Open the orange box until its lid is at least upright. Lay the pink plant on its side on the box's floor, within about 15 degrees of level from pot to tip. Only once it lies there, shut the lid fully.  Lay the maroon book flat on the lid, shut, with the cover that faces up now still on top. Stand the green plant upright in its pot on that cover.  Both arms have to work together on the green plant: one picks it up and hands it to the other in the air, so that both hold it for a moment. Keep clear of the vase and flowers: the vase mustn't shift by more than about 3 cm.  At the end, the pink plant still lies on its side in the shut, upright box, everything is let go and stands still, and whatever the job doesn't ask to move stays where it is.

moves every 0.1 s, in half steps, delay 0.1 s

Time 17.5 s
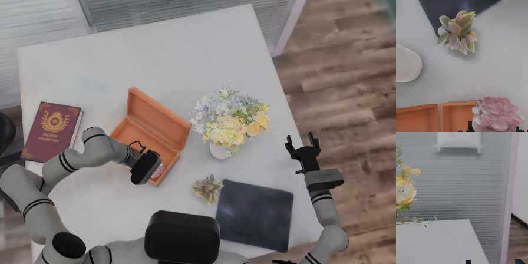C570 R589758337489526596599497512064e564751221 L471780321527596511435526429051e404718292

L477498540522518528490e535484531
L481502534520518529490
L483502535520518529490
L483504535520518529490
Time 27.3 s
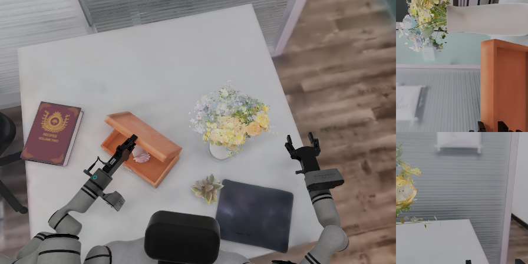C570 R589758337489526596599497512064e564751221 L458767338558506581497600495031e390731234

L495490490502500500526
L493492489502500498518
L488500481498500502510
L484510475492500507500
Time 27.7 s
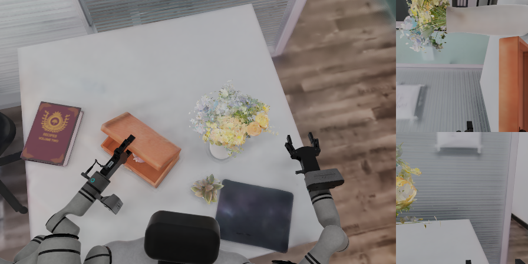C570 R589758337489526596599497512064e564751221 L457767336557508581496600493056e388729232

L484524473485500511500e477466490
L482536475481502514500e477464494
L482548479479502514500
L484556481479500518500
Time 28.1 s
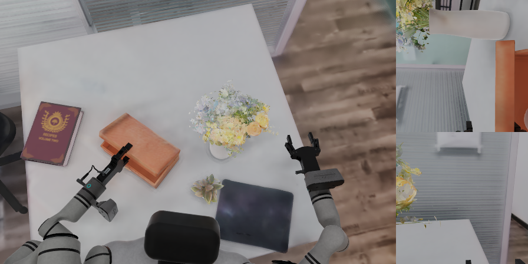C570 R589758337489526596599497512064e564751221 L453774331557522579488598482056e385724230

L491550487485500511500
L493544490492500507500
L498528496
L504512500
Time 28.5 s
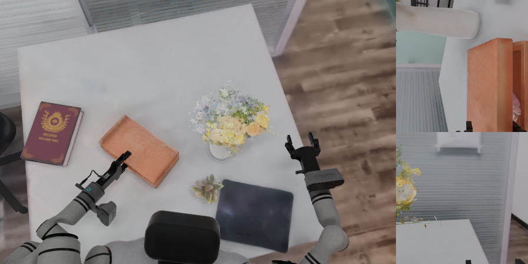C570 R589758337489526596599497512064e564751221 L450787327554536576479593471056e385723229

L497496490
L488490477
L488492481
L491486487
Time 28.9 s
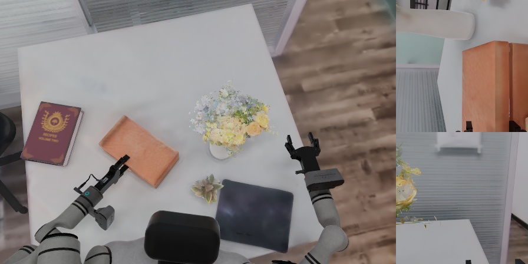C570 R589758337489526596599497512064e564751221 L448788324554535577480594471056e384722228

L493482487
L491484485
L493486487
L495486490
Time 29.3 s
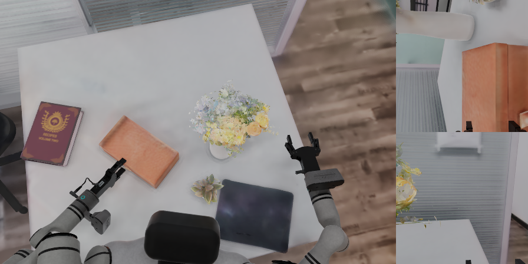C570 R589758337489526596599497512064e564751221 L446786321554535577480594471056e383719226

L497486492
L497486492
L495488490
L498488494
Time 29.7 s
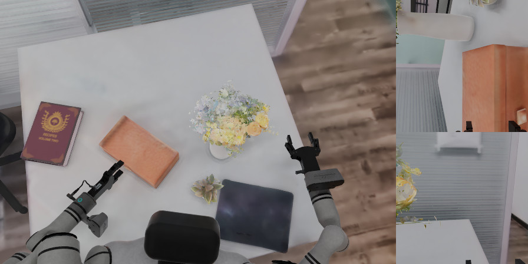C570 R589758337489526596599497512064e564751221 L444785319554535577480594471056e383717225

L502490498
L504492502
L504492502
L504492502
L504492502
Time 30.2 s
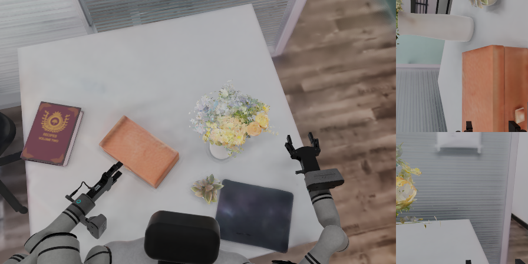C570 R589758337489526596599497512064e564751221 L444784318554535577480594472056e383716224

L502494502
L502496502
hold
hold
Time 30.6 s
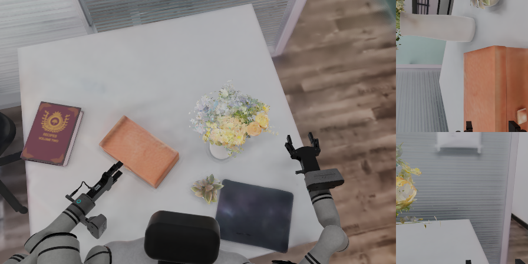C570 R589758337489526596599497512064e564751221 L445784318554534577480594472056e382715225

hold
L485498513490496503508
L472496524483492507508
L453496536475488514506
L445500540467486515500
L441500543465486517500
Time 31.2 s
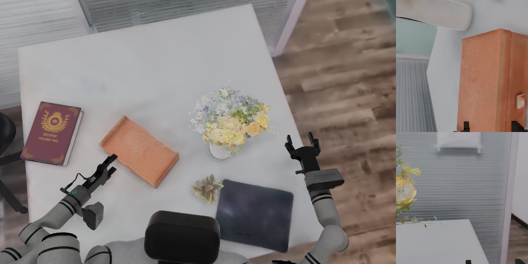C570 R589758337489526596599497512064e564751221 L437782325545551573478586454064e378708230

L441500543467488517500
L443502545467488517500
L442504549467486519500
L446504548469488516500
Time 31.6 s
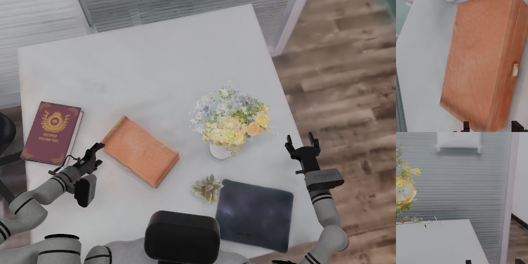C570 R589758337489526596599497512064e564751221 L425784334531572562476569432064e374697245

L443510547469488516500
L465500535483492511500
L471500534483492509500
L458518529473488512500
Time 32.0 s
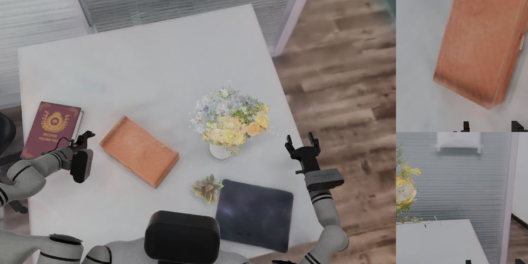C570 R589758337489526596599497512064e564751221 L416787340520585549476552418064e375688262

L469504535483492509500
L484504527486494505500
L477514518482492505500
L481510519484494505500
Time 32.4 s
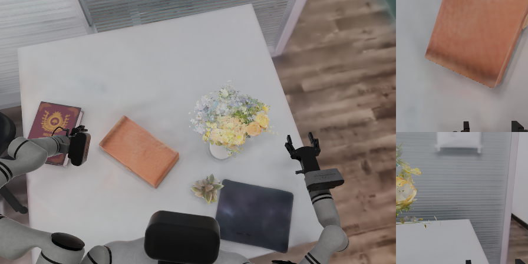C570 R589758337489526596599497512064e564751221 L408788347511592539479540411064e379688272

L487510515488494503500
L491508511490496503500
L496504504494498502500
L498504504494498502500
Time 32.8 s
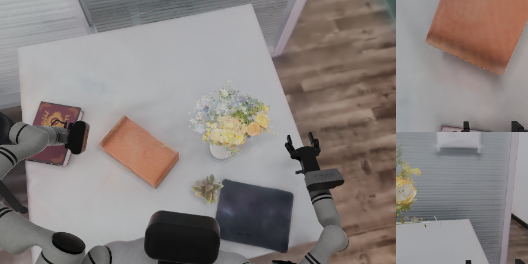C570 R589758337489526596599497512064e564751221 L406789349508594533481534408064e381689277

L492506505492498503500
L492506507494498500500
L494506506494498500500
L492506507492498503500
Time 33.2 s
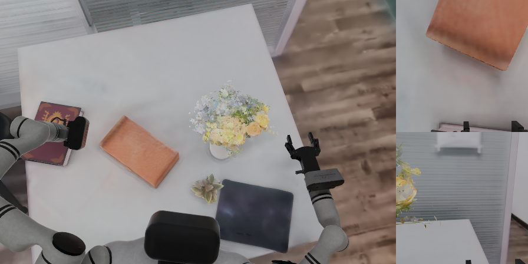C570 R589758337489526596599497512064e564751221 L404790350506595530482530406064e383691280

L498504504
hold
L502502496
hold
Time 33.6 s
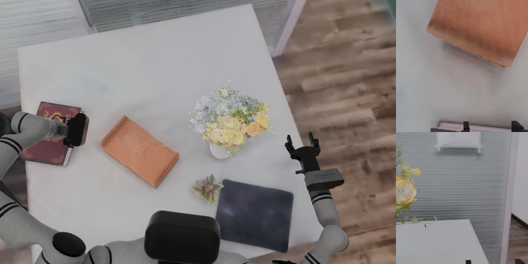C570 R589758337489526596599497512064e564751221 L403791351505596527482528406064e385692282

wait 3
L496526500
L492552501
L490568499
L492572501
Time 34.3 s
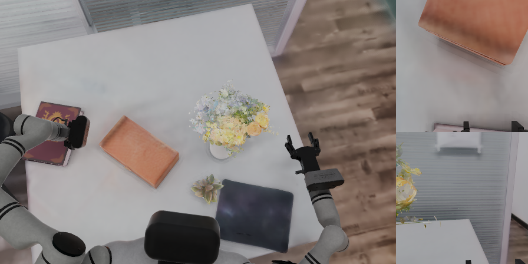C570 R589758337489526596599497512064e564751221 L402797352505596527482527406064e385696283

L496546500
L484518501
L465504509502498500500
L447504514500484500500
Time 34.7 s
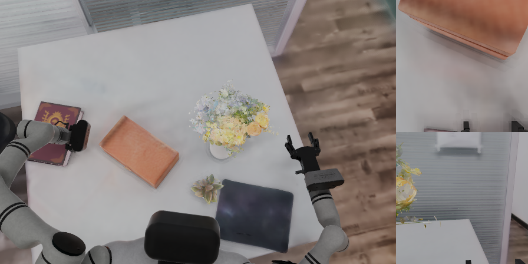C570 R589758337489526596599497512064e564751221 L398805353505596527481528406064e387702284

L439504519500474498500
L429500520500472500500
L431500517500472500500
L457500511500482500500
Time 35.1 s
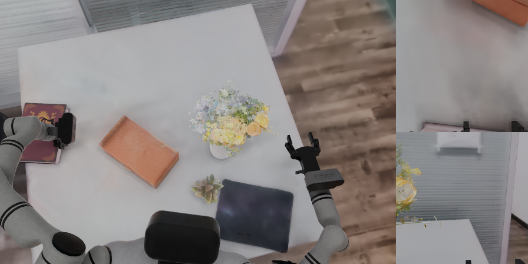C570 R589758337489526596599497512064e564751221 L384805356500596527500527404064e389705285

L468500506500486500500
L465500509500484500500
L478476496508488501500
L505452484514496501500
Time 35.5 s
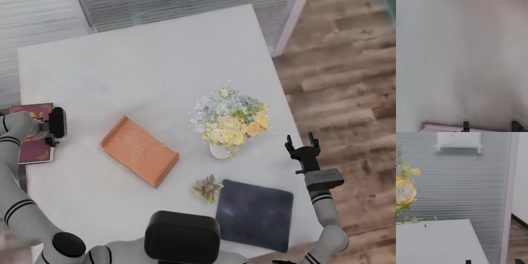C570 R589758337489526596599497512064e564751221 L380804357498596529510529405064e388703283

L493432462525498506500
L480420453533496507500
L459448441531498510500e449448390
L435478443531496510500e466484392
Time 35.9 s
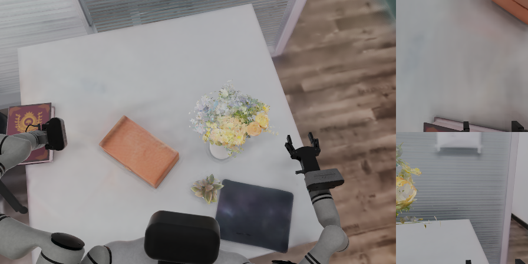C570 R589758337489526596599497512064e564751221 L381792351496589546511546412064e378692269

L448500450521496506500
L454500451521496506500
L454494455529496506500
L458508445518496505500
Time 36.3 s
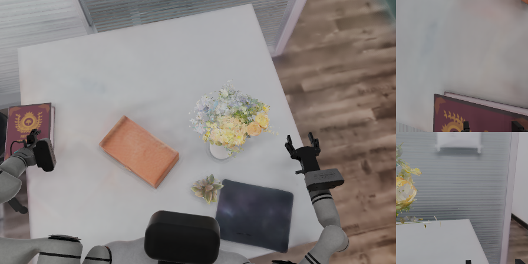C570 R589758337489526596599497512064e564751221 L371789343491578562511563423064e374693250

L458510445518494503500
L458498453528496504500
L460506449520494502500
L460508447520494500500
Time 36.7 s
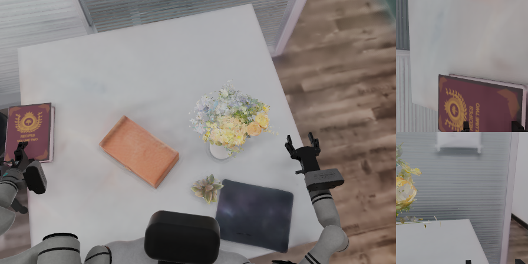C570 R589758337489526596599497512064e564751221 L363790333487566574510575434064e377704230

L456496453528496504500
L462504451522494502500
L471516466520494500500
L474520480520496502500
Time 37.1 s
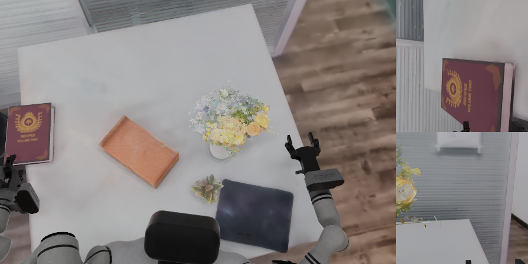C570 R589758337489526596599497512064e564751221 L354790324483551584510586450064e384713219

L480526479516496503500
L489518489514500501500
L491512493508500499500
L496510498506500500500
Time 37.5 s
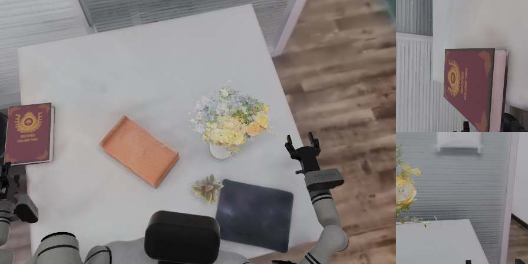C570 R589758337489526596599497512064e564751221 L350795320480544587509590457064e388720218

L500512502506500502500
L500514500
L500512502504500500500
L498510502
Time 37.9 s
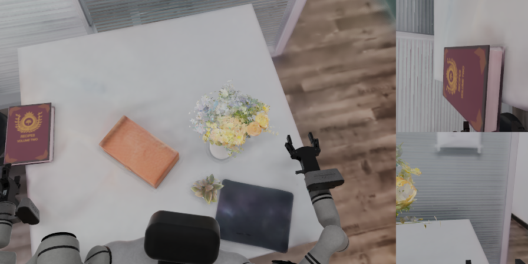C570 R589758337489526596599497512064e564751221 L349798320479541589509591460064e389724221

L500512502504500500500
L498508502
L502504502
hold
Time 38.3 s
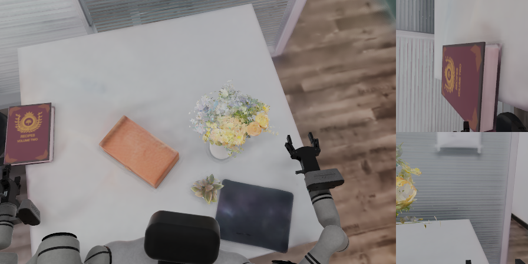C570 R589758337489526596599497512064e564751221 L348800320479540589509592461064e390726223

hold
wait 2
L497506514
L494512531
L497514542
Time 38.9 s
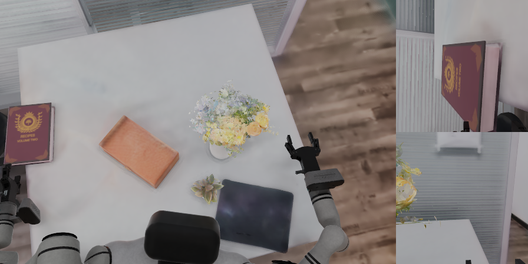C570 R589758337489526596599497512064e564751221 L347801322479540589509592461064e390727226

L497514544
L497516544
L497516544
L497514540
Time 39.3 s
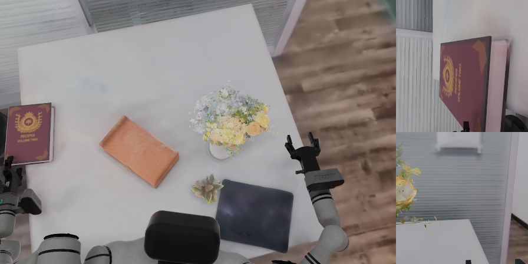C570 R589758337489526596599497512064e564751221 L346804329479540589509592461064e389731233

L499512538
L502504524502500500460
L505500512502500500460
L500502500500500500460
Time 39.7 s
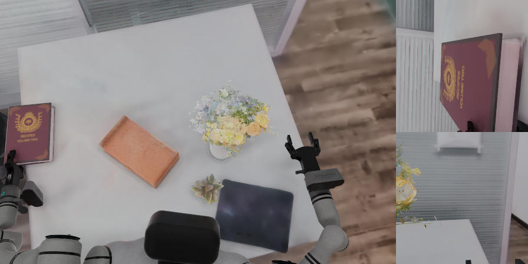C570 R589758337489526596599497512064e564751221 L346805335479539590509592462053e390733241

L500504498498500500460
L500504498498500500460
L500476498502500502490
L500448498506500504490
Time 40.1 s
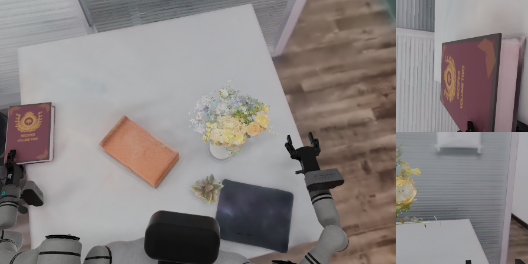C570 R589758337489526596599497512064e564751221 L346805336479539590509592463052e390733240

L502424496514502503490
L506412494520502502460
L526408494527506506460
L542402495533510505460
